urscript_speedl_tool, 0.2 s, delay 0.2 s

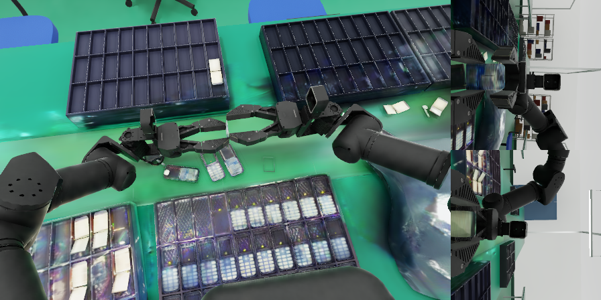R 15 567 306, -99 0 -14, -14 1 99, 51. L -3 602 302, 99 1 14, 14 -4 -99, 38. Camera 782, 0 92 39, 100 0 0

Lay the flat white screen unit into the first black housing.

speedl(in_tool([0.126, 0.002, -0.120, 0.00, 0.00, 0.00]), a=5) # right
rq_move(132) # right
speedl(in_tool([0.000, 0.000, 0.000, 0.00, 0.00, 0.00]), a=5) # left
rq_move(191) # left
